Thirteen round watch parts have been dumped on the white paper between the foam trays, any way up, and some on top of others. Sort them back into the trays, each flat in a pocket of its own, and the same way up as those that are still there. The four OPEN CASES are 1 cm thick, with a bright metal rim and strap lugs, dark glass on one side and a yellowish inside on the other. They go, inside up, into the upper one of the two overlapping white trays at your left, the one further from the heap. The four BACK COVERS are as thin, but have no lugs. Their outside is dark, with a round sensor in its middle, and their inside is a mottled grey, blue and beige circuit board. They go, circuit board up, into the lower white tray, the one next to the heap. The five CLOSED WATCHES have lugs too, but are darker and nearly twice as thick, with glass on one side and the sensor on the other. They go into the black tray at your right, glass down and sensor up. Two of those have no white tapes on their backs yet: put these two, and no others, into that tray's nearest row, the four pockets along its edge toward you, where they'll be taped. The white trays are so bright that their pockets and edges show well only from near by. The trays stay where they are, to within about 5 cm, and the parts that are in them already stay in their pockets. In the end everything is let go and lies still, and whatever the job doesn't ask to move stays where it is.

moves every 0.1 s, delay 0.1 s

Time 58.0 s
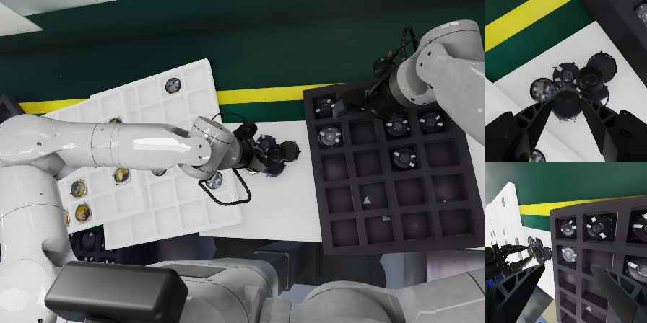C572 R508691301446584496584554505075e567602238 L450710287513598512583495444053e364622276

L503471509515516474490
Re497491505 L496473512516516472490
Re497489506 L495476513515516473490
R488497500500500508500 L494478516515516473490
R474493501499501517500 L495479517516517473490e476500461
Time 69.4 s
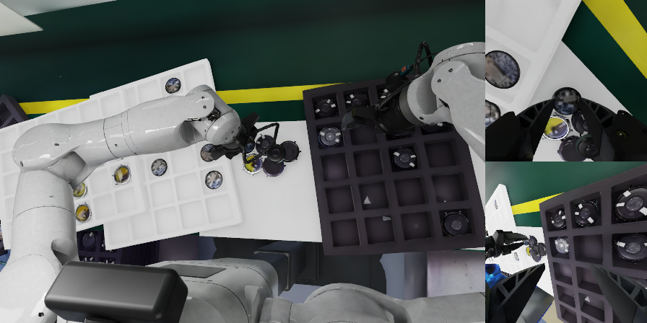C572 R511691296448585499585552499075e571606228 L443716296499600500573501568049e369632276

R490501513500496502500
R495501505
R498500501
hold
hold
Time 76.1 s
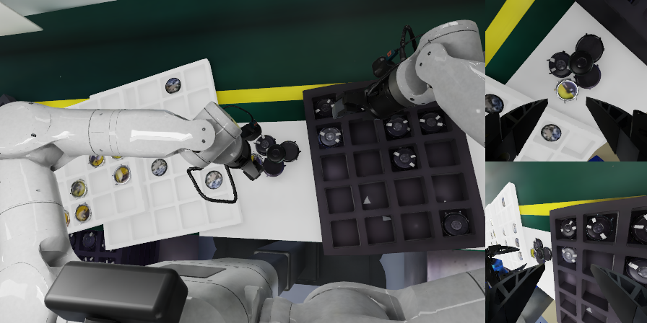C572 R508691301446584496584555505075e567604238 L447703283500600500568500427075e371616281

L503517501501510500487
L502523498500509501492
L501524497499507501500e509504503
L501520497499503500500e508499504
L499514501
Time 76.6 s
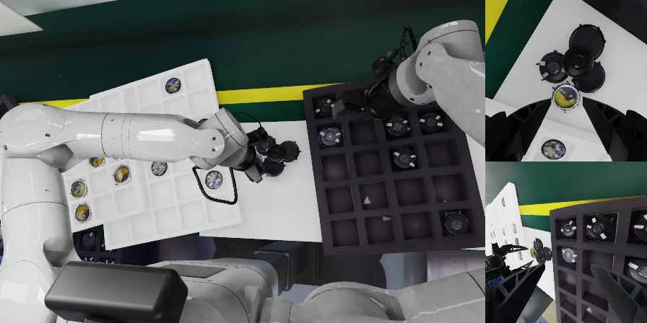C572 R508691301446584496584555505075e567604238 L448712283500600501558500419064e373620282

L500509501
L500508499
L501504499e506493503
L500502499e505492504
L500500503501500501472
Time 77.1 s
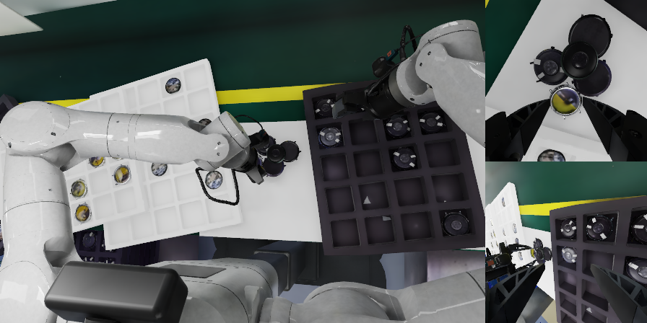C572 R508691301446584496584555505075e567604238 L448715283500600501558500419064e375619282

L500500501500500500472
L500501500500500500484
L500501501500500500484
L500500500500500500484
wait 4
L500489500
L500478500
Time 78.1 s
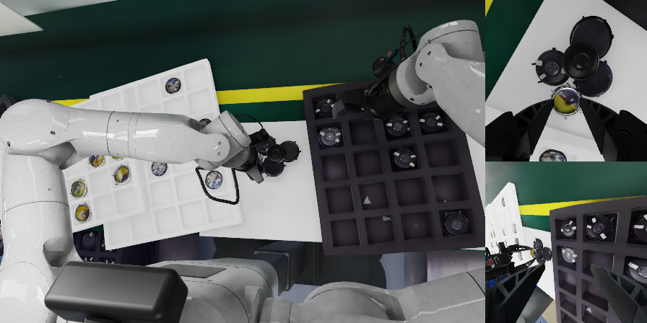C572 R508691301446584496584555505075e567604238 L448715283500600501558501419053e374617282

L483472510501497500490
L465471518501495500490e469468490
L448480525501493501490e458472481
L441488528501493501490
L437493527501492500490
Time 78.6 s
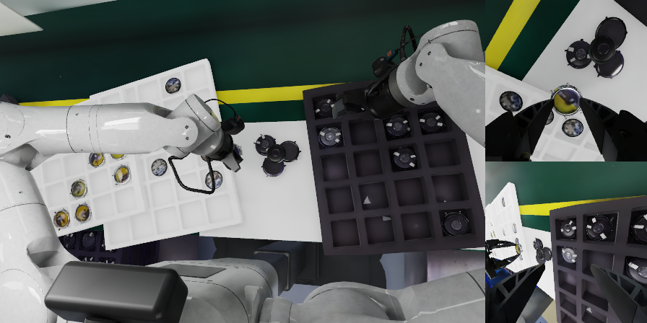C572 R508691301446584496584555505075e567604238 L430704292499600501564501423053e361606276

L437493526500492500490
L438493526500492500490e471475472
L437493529501492500490e481463477
L435490531502492501490
L435489532502492502490
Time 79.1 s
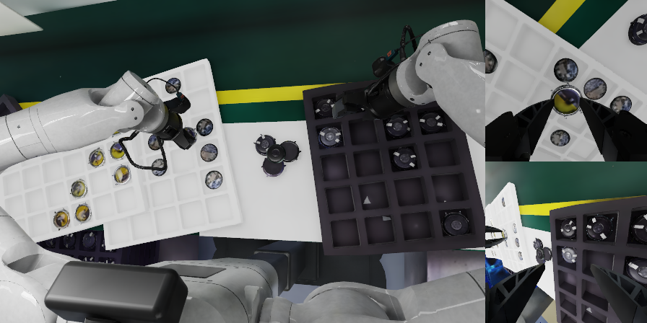C572 R508691301446584496584555505075e567604238 L402702303499600500571500430053e346598265

L436490529501492501490e492479484
L436490529501493501490
L436490530502493501490
L437492528501492501490
L438495526501492501490
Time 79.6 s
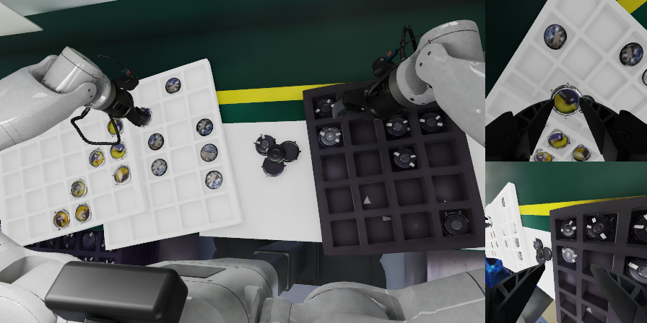C572 R508691301446584496584555505075e567604238 L371698318498600501579502439053e342591258

L439496527501493501490
L447499523500494501490e511494513
L455503519500495501490e513498516
L470504512500497501490
L480504507
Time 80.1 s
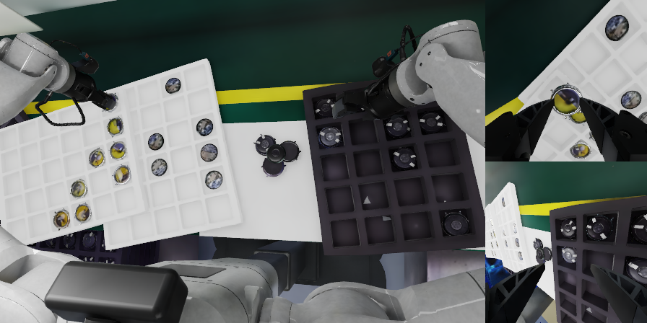C572 R508691301446584496584555505075e567604238 L345698329498600501585503447053e344590261

L492503502
L497502500
hold
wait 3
L501506501500499500490
L501511500500498500490
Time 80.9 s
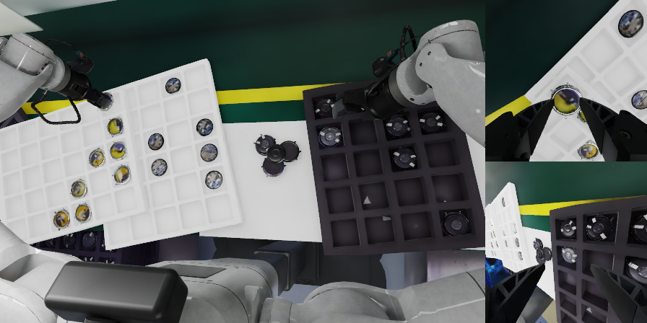C572 R508691301446584496584555505075e567604238 L342699331497600501585503448053e345591263

L501515499
L501515500
L500513500
L500510500
L500506500e506498506
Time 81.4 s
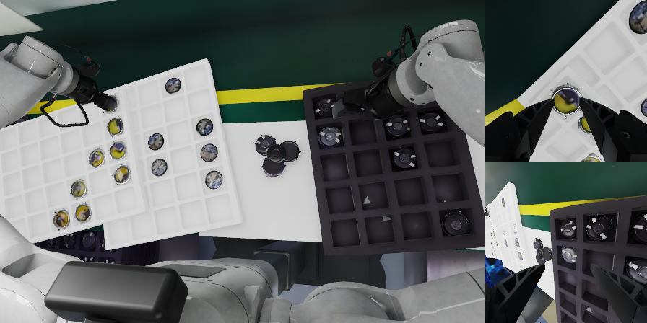C572 R508691301446584496584555505075e567604238 L342705330497600501586503449053e346594264

L501504501e507496506
L498500501500500501514
L499499502501500500506
hold
hold
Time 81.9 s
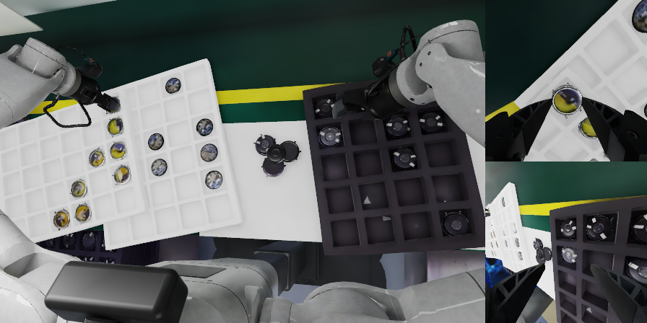C572 R508691301446584496584555505075e567604238 L342707331497600501586503449060e348593266

hold
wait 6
R487502496501499495500 L500489500
R474505492502498491500 L500478500
R452507484502496485500 L510468498498497495517
R440511480502496479500 L520464494497494491517
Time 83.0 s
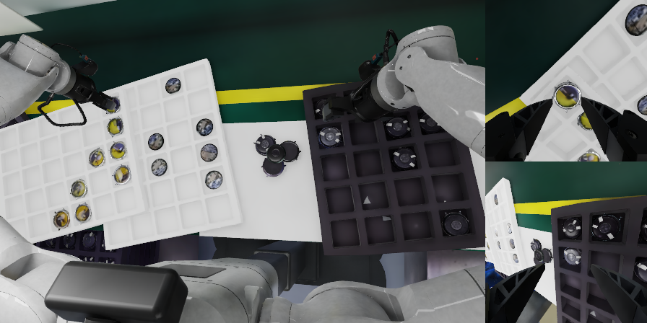C572 R501693300454589498589546505075e564601242 L343701330499600500587501450062e347591264

R432511475502494477500e453473562 L539475488497492488511
R434512474502494477500 L556489482497491486500
R443510477501494480500 L564496479496491485500
R449508481501494483500 L563495479495491486500e495497492
R465506489501496489500 L562495478495492486500e497496494
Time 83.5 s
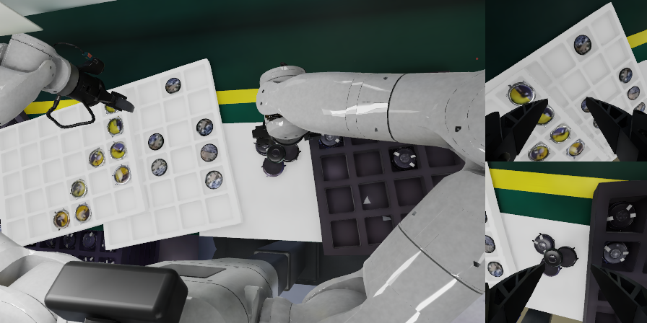C572 R471698291491600499599509511075e542593268 L366693321521598495591478465075e343588258

R477504493501497494500e475516516 L561496477495492486500
R491502498501499497500e496520506 L561497477496492486500
R494501499 L560496478496492486500
R498500501 L552496481496493488500e502495501
L543497484497494491500e504494503
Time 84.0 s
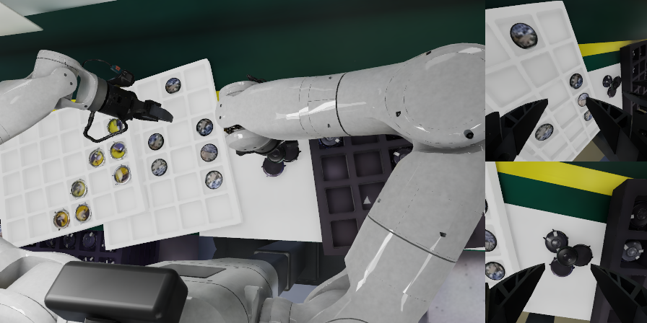C572 R463700288499600500599501514075e532597276 L397692310546588492587453483075e341587256

Re506514499 L527499488498497495500
Re508517498 L518499492498499496500
L508500497
L503500498
hold
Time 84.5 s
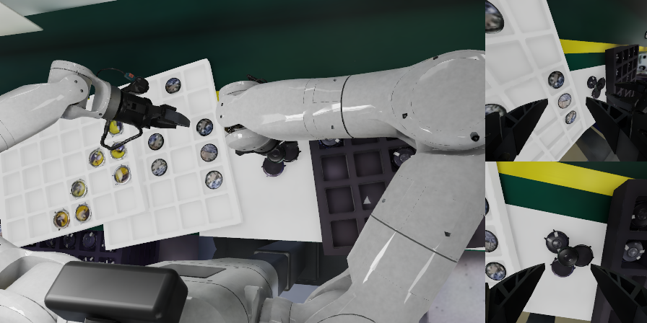C572 R463699288499600500599501514075e533600275 L408691305553584492583446489075e342586256

hold
hold
hold
hold
hold
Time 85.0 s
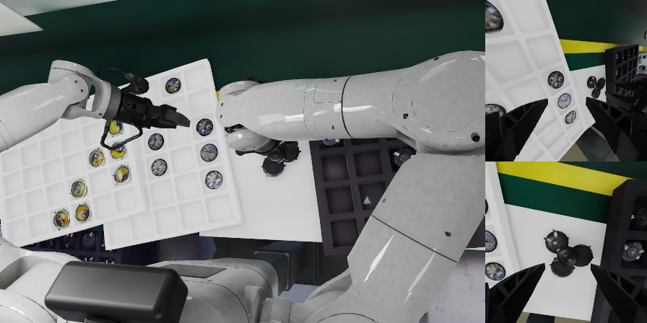C572 R463700288499600500599501514075e533601275 L408691305553584492583446489075e342586256

hold
R501509501500501500485
R502518501500501499485
R502524499499501499491
R501524498e499523501
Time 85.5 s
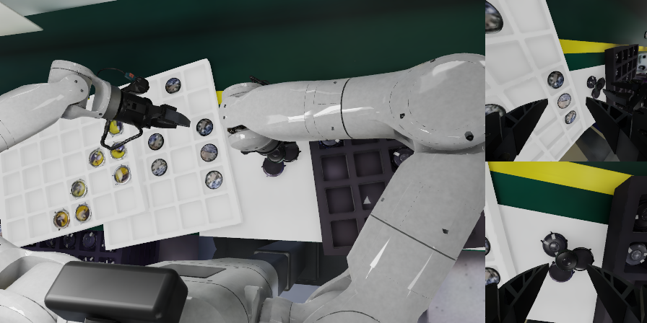C572 R463704289500600500599500513062e533604276 L408691305554584492583446489075e342586256

R501520499e501523499
R499515498
R499509500
R499506499
R500504499
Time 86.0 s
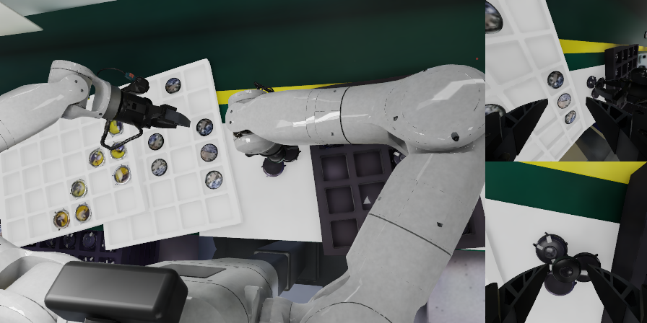C572 R464711289500600500599500513061e533611276 L408691305554584492583446489075e342586256

R500502499e501505499
R500501499500500500475e501505499
R499500500500500500475
R500500500500500500485
R499500499500500500487
